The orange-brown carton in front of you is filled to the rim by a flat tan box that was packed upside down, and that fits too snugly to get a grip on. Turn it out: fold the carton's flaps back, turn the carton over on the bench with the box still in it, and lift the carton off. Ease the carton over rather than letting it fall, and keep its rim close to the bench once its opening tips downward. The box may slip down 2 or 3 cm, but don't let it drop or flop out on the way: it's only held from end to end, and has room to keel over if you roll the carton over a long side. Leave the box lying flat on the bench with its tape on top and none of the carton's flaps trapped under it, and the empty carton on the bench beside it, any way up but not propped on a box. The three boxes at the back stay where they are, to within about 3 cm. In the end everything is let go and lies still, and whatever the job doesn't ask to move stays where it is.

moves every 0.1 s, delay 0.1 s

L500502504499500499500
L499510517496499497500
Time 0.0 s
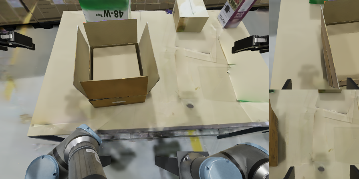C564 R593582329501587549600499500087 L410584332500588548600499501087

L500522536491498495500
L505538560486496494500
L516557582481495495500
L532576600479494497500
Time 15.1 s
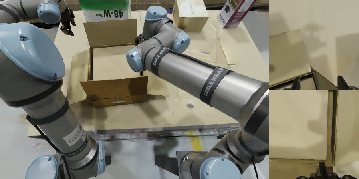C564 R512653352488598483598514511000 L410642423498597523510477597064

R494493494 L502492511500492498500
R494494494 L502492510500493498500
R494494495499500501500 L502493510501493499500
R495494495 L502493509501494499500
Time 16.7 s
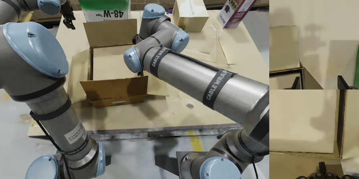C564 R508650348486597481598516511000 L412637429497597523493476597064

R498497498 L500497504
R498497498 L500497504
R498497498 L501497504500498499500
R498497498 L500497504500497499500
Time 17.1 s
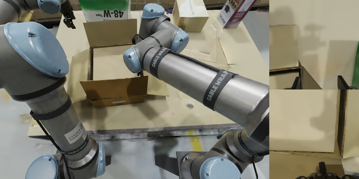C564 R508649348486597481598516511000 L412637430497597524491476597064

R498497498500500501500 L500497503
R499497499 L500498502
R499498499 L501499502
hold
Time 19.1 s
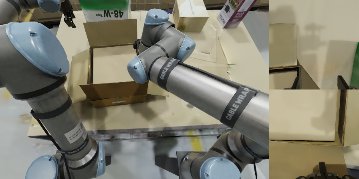C564 R510648337485597481598517511000 L412636431498597524489476597064

R502499478
R502500477 L501499500
R502501477
R502502476 L502499500
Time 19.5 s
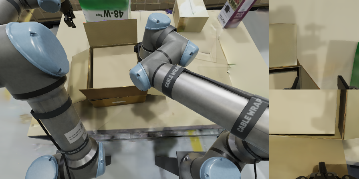C564 R510647332485597481598517511000 L412636431498597524489476597064

R502503476 L502499500
R502503477 L502499500
R502504478 L503499500
R502505478 L504499501
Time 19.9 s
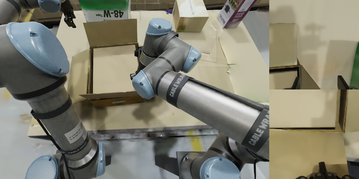C564 R511648326485597481598517511000 L413636431498597524489476597064

R502506477 L505499501
R502507477 L506499501
R502507478 L505499501
R501509478 L507500501
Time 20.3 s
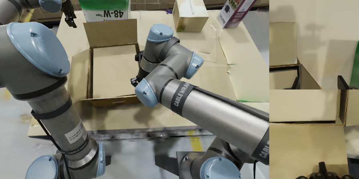C564 R511649321485597481598517511000 L414636431498597524489476597064

R501511479501500499500 L508500501
R501513479 L510500502
R500514480502501498500 L511500502
R500514480 L512500502
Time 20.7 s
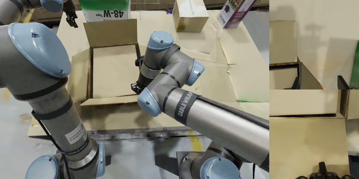C564 R512652315485597482598517511000 L416636431498597524489476596064

R500512483 L510500502
R500513484502500498500 L511501502
R499514485 L513501502
R498516486502500498500 L514501502
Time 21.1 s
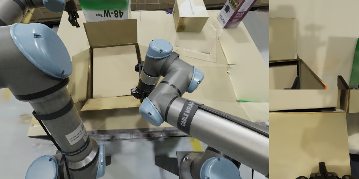C564 R512655311486598483598515511000 L418636432498597524489476596064

R498518485502500498500 L516501503
R497519485503500498500 L517501503
R497517487502500498500 L515501502
R497518488503500497500 L516501502
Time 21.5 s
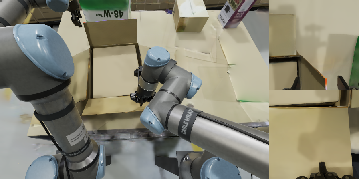C564 R511660308488598485598514511000 L423636432498597524489476596064

R496518489503500497500 L517501502
R495520490503500497500 L518501503
R495521490503501497500 L519501503
R495522490503501497500 L520501503
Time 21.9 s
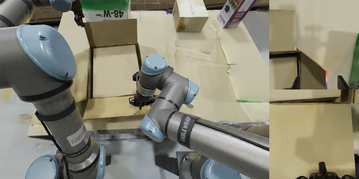C564 R510663305490599487599511511000 L426636433498597524489476596064

R495520491502501497500 L518501503
R495520491502500497500 L520501503
R494520492502500497500 L521501503
R494521492503500497500 L522501504
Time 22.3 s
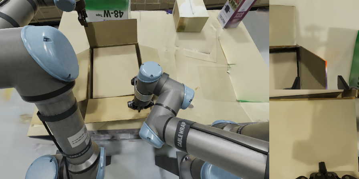C564 R509669303492599489599509511000 L431636433498597524489476596064

R493522492503500497500 L523501504
R493522493503500497500 L524501504
R494518494502500497500 L520501503
R494518495502500497500 L520501503
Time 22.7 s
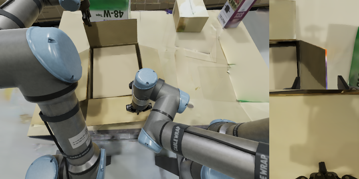C564 R507674301495599491599506511000 L437636434498597524489476596064

R494517495502500497500 L520501503
R494518495503500497500 L522501503
R494518495503500497500 L523501503
R494519495503500497500 L524501504
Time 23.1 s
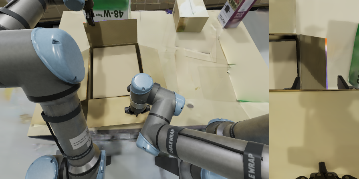C564 R506677300497600493599504511000 L442636434498597524489476596064

R494517496503500497500 L522501503
R494517497502500497500 L522501504
R493517497502500498500 L522501503
R493518498502500498500 L523501504
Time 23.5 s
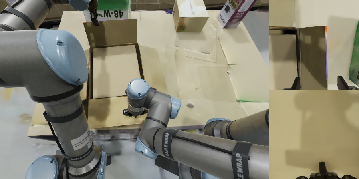C564 R505681299499600495599502511000 L447636435498597524489476596064

R493518498503500498500 L524501503
R493518498503500498500 L524501504
R493517498503500498500 L522501503
R494516498502500498500 L521501503
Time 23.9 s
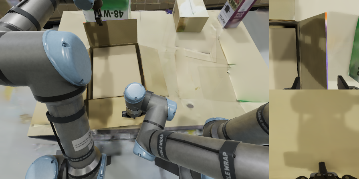C564 R503685299500600497599500511000 L453636436498597524489476596064

R494515499 L519501503
R495513499502500498500 L517501503
R495512500 L516501503
R496511500 L514501502
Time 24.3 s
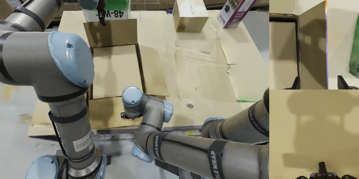C564 R502689298502600499599498511000 L457636436498597524489476596064

R496510500501500498500 L513501502
R496509500 L512502502
R496508500 L511502502
R496507500501500499500 L510502502
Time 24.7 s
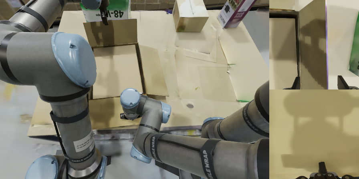C564 R501691298503600499599497511000 L461636437498597524489476596064

R496506500 L509501501
R496506500 L508501501
R497505500 L506501501
R497505500501500499500 L506501501
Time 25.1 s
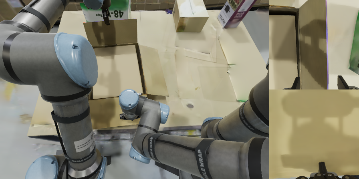C564 R500693298504600500599496511000 L463636437498597524489476596064

R497504500 L505501501
R498504500 L505501501
R497503500 L504501501
R497503501 L504501501
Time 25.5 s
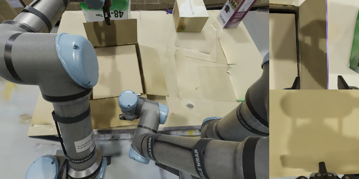C564 R500694298504600501599496511000 L464636437498597524489476596064

R497503501 L504501501
R497503501501500500500 L504501501
R497503501 L504501501
R497503500 L504501501
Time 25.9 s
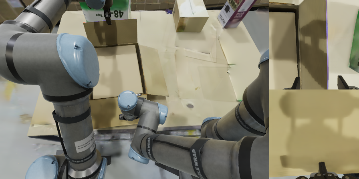C564 R499694298504600501599496511000 L465636437498597524489476596064

R498503500 L504501501
R498503500 L504501501
R499504500501500499500 L504501501
R499503500 L503501501
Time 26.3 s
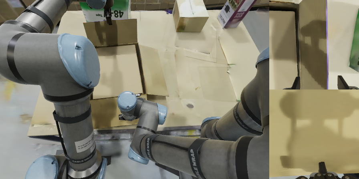C564 R499695298504600501599496511000 L466636437498597524489476596064

R499503500 L502501501
R499502500 L501502501
hold
hold
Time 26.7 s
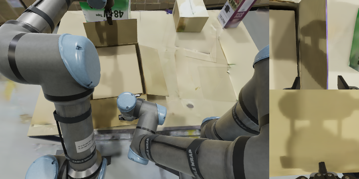C564 R499695298505600502599495511000 L467636437498597524489476596064

hold
hold
hold
hold
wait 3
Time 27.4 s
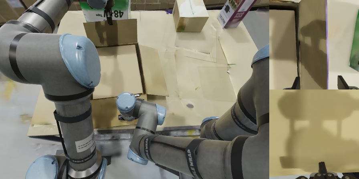C564 R499696298505600502599495511000 L467636438498597524489476597064

hold
R499503500501500500500 L500505501
R498506501503500500500 L499511502
R498508501503500499500 L499513503
R498510501504499499500 L499518504
R498511501504499499500 L498520504
R497512501505499499500 L498523505
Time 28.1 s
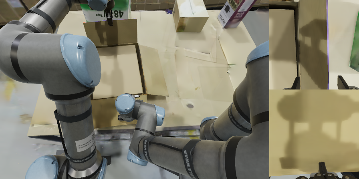C564 R498697299505600505599494511000 L467639438498597524489476596064

R497513502505499499500 L498524505
R497513502505500499500 L498524505
R497514502505500499500 L498524504501501500476
R496515502505500499500 L498525503501501500476
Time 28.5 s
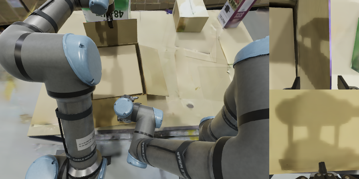C564 R497700299506599509599493511000 L467644439498597524489476596064

R496516502506500499500 L498525502501500500476
R496515502506499499500 L498523501
R496515503506499500500 L499518495502500501491
R497515503506499500500 L500513489504500501500
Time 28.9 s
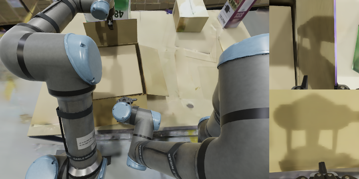C564 R496703300507599513599492511000 L466650440498597525489475596039

R497515503506499500500 L501509483505500501500
R498512503505500500500 L502503484505500501500
R498511503505500500500 L503501482505500501488
R498511503505500501500 L503501481505500501488
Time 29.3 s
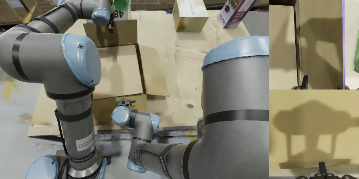C564 R495707300507598518599491511000 L466653437497596528489472595039

R497512503505500501500 L503500479506500501488
R498511503504500501500 L503500480506500500490
R498511503505499501500 L503501480506500500500
R498511503505499500500 L503501481506500500500
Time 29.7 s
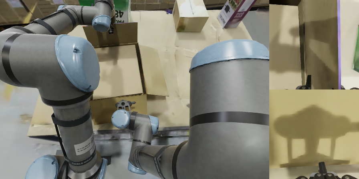C564 R494710301506597522599492511000 L467653432496595532490467594027

R498511503505499500500 L502501481506500501500
R498510503505500500500 L502501482506500501500
R498509503504500500500 L502501484505500501500
R498509503504500500500 L502502485505500501492
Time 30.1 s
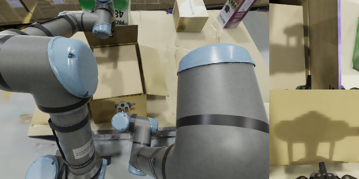C564 R493712302506596526599491511000 L467654428496593536490463593027

R498508503503500500500 L502502487504500500492
R499508503503500501500 L502502488504500500492
R499507502 L502502489504500500490
R499507502503500501500 L501502490504500500500
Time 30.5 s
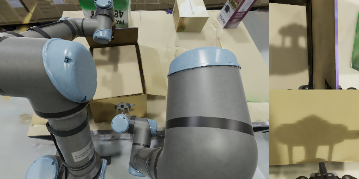C564 R492714303505596529599491511000 L468654425496592540490460591020

R499506502 L501502491503500501500
R500506502 L501502492
R500505502502499500500 L501501493502500501500
R500505502 L501501493
